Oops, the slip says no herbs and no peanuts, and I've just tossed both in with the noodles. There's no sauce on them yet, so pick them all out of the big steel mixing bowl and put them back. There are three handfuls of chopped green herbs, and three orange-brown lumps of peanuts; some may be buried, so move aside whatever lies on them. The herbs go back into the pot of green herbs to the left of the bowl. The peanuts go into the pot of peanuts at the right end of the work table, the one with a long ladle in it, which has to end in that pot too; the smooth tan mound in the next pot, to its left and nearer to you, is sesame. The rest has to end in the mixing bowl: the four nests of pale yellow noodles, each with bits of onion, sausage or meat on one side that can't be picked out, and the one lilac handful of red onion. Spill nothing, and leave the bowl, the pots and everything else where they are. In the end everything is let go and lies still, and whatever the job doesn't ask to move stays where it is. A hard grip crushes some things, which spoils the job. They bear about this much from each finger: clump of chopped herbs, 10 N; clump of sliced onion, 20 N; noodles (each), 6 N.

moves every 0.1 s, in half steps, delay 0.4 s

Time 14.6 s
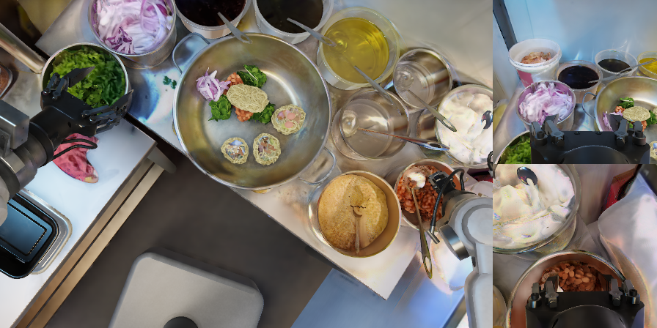C583 R628724254529593523552505415060e605642149 L460677305539564566586499449073e371596194

R486410501514498491500 L621564519483494514500e635532583
R495446503509498494500 L617566520483492514500e626554581
R497474505 L622566516482492512500
R501488504 L614560518488492511500
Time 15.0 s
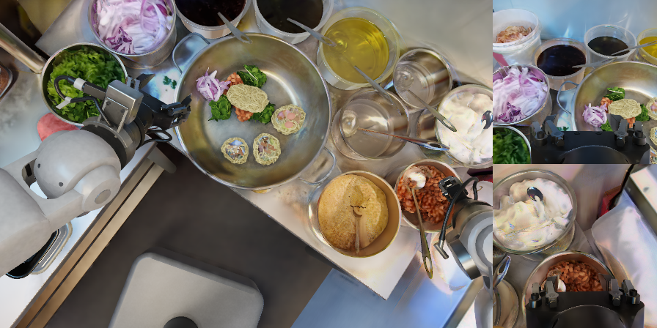C583 R624706252533590529552508415060e607639143 L486693307527578556589501455073e404591214

R501488504 L606558518489494506500e574620576
R501488504 L579556516490496502500e559600553
R501488504 L553550519492496502500
R501490504 L523528513
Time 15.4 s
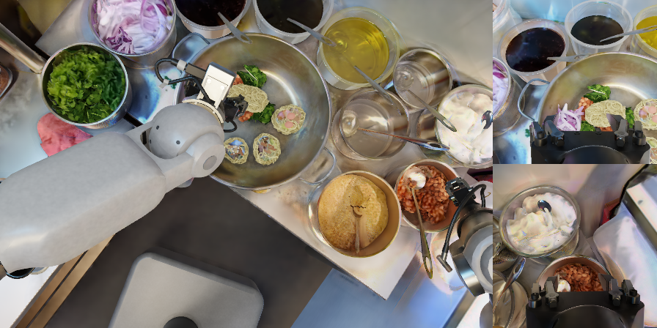C583 R624701252534588532553510416060e607638140 L505704310516586549591506460073e425600227

R500494502 L509506504e506518507
Le493510506
hold
hold
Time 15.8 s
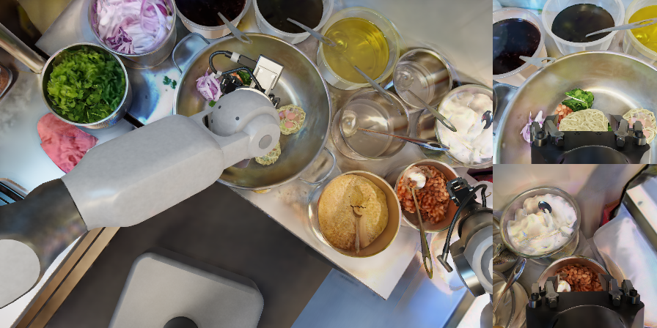C583 R624700252535588532553510416060e607638140 L520715313511589544592507462073e437617237

hold
hold
L500526518
L498550537
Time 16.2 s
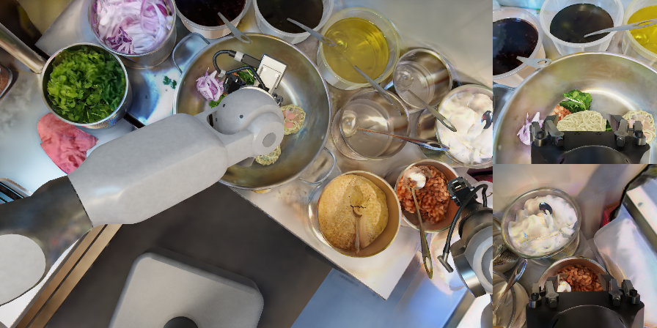C583 R624699252535588532553510416060e607638140 L520715313511589544592507462073e438620238

L498564539e509570523
L502562536e507576523
L509556525
L509548521
L509536514
L503528514e504540507
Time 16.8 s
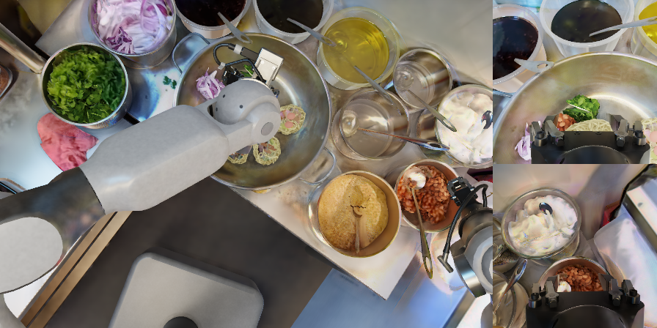C583 R624699252535588532553510416060e607638140 L519725321511589544592508462073e440628241

L500514508e497530505
L504506499
hold
hold
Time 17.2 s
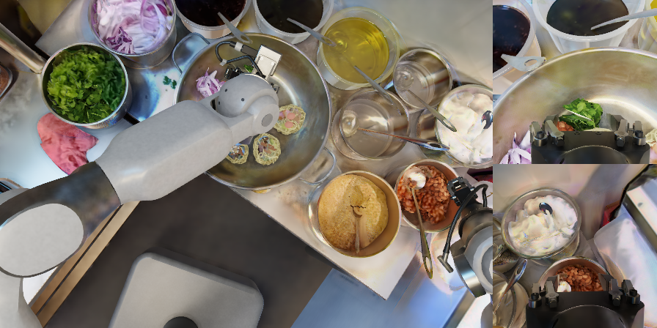C583 R624699252535588532553510416060e607638140 L521732324511589544592508462073e442636242

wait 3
L500500500500500500495
L500500500500500500495
L500500500500500500495
L500500500500500500495
L500500500500500500495
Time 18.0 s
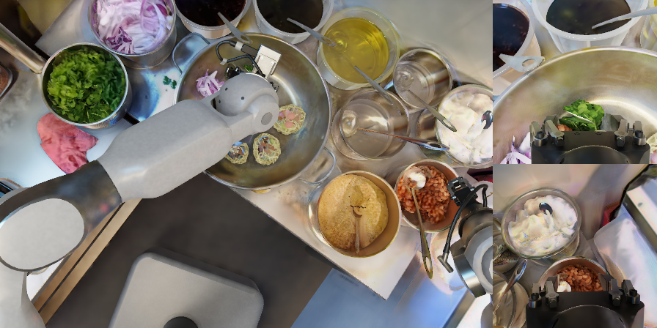C583 R624699252535588532553510416060e607638140 L521734324511589544592507462072e442639243

L500500500500500500495
L500500500500500500495
L500500500500500500495
L500500500500500500495
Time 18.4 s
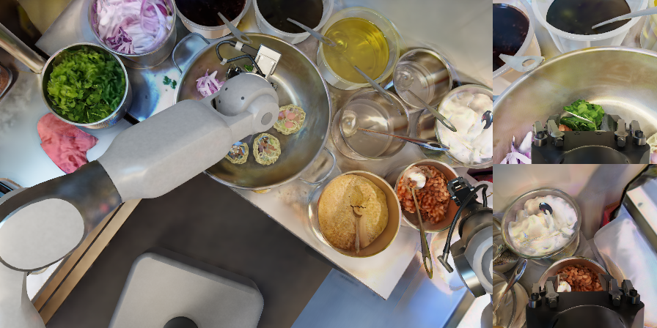C583 R624699252535588532553510416060e607638140 L521734324511589544592507462065e442639243

L500500500500500500495
L500500500500500500495
L500500500500500500495
L500500500500500500495
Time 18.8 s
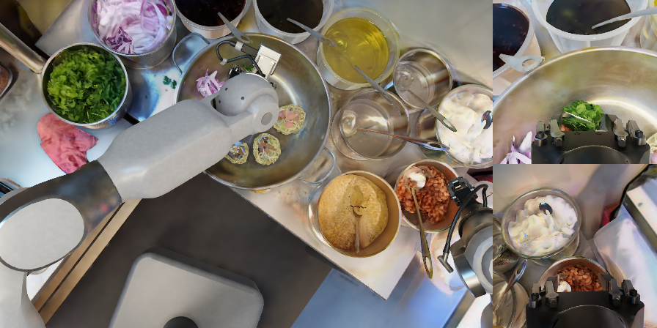C583 R624699252535588532553510416060e607638140 L521734324511589544592507462059e442639243

L500500500500500500495
L500500500500500500495
L500500500500500500495
L500500500500500500495
